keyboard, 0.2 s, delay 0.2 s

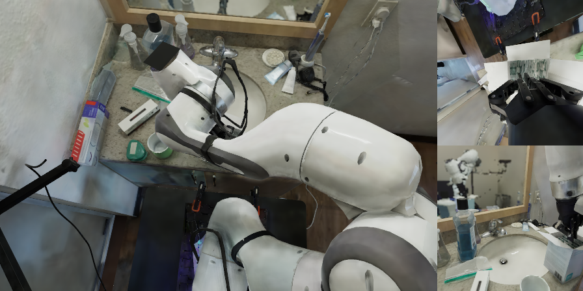R 20 748 276, 36 92 -17, -84 40 37, 14. Camera 909, 1 94 33, 100 -1 0

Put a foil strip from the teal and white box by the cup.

> a1 f5 x1
